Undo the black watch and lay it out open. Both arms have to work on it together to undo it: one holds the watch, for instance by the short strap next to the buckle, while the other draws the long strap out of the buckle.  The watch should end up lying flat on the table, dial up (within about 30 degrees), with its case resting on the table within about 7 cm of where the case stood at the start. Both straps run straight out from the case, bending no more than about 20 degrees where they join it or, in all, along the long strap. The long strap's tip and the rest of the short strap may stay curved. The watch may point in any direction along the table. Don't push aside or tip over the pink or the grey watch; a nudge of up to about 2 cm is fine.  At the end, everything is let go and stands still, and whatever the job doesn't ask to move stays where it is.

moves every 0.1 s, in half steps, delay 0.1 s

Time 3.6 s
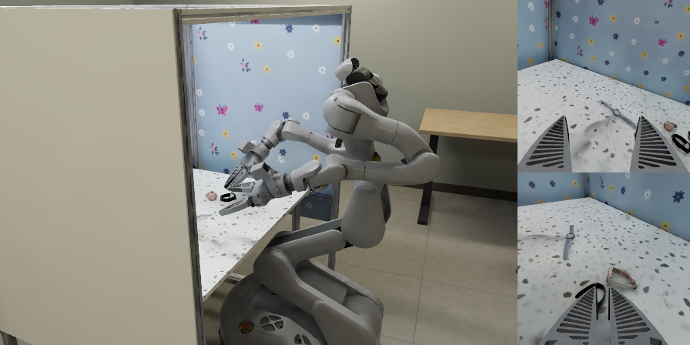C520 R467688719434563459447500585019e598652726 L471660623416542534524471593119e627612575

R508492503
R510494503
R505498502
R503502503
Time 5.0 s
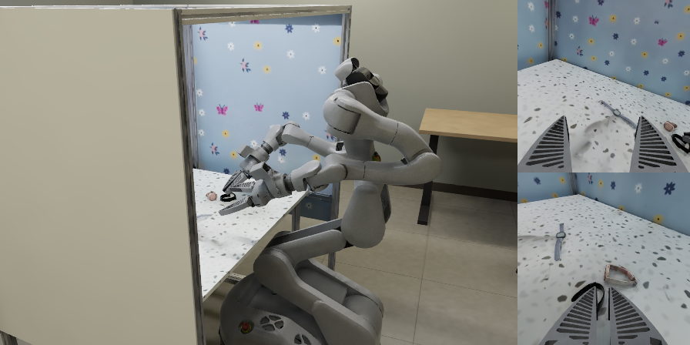C520 R465692719432564465455501589019e598654720 L471660623416542534524471593119e627612575

R485508495
R490504497
R490502497
R490504497
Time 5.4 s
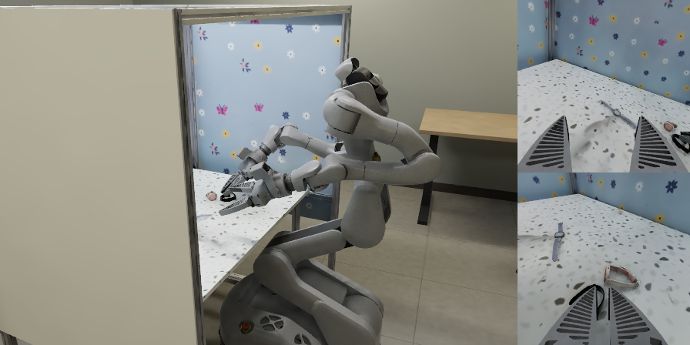C520 R463693718432564465455501589019e597654719 L471660623416542534524471593119e627612575

R490506496
R488506496
R490504497
R493500499501500502481
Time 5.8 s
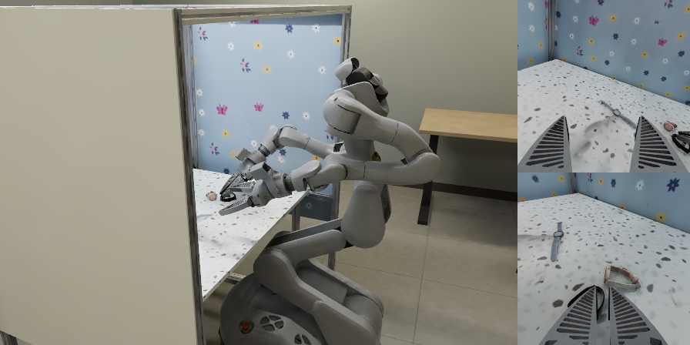C520 R462695717432564465455501589019e596654719 L471660623416542534524471593119e627612575

R496498500501500502480
hold
hold
hold
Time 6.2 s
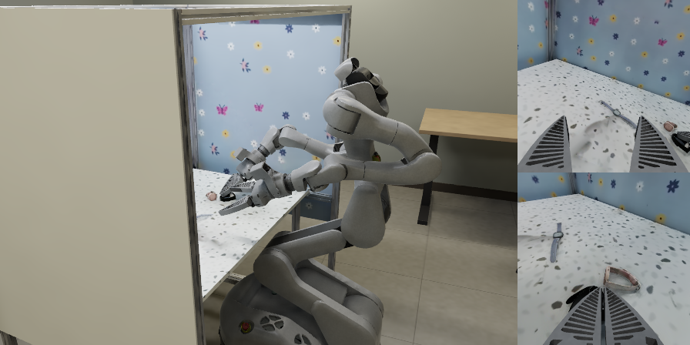C520 R462694717431564465455500589002e596654719 L471660623416542534524471593119e626612574

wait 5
R499486498 L492492518491510510491
R499470498501500502498 L485482536482520520491
R497460497500498506498 L482476551477524524486e455516417
R496458495501498508498 L483474552476524525491e449518417
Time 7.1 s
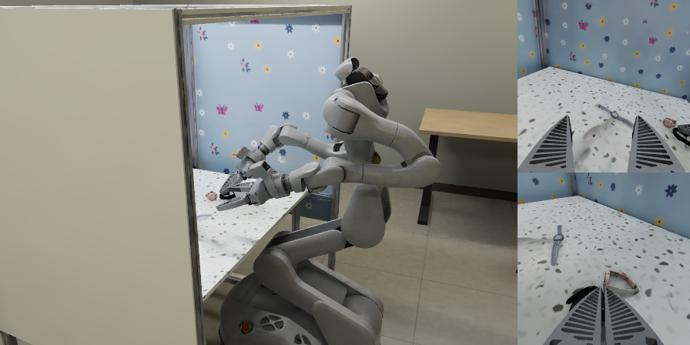C520 R461690717430563466455499589002e596654719 L469658628415537538535484592104e623614568

R493458494502498510498 L484476552476526525486
R494458491500498511498 L484476550477526524492
R493456492502498514498 L483476548476526525487
R489456489502496516498 L480474547476524527492
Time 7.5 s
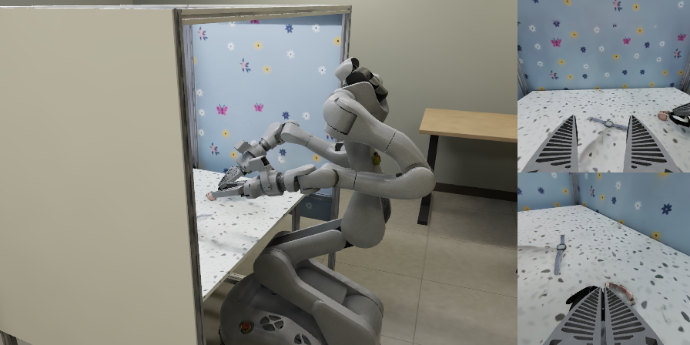C520 R459682716426558466454493589002e597654718 L466654637417531547551506586085e613618556

R488456486501494519498 L480474547476524527488
R488456487501496519498 L482474546476526525493
R487456484502496521498 L482474546476526525489
R486454482503494523498 L482476546476524525493
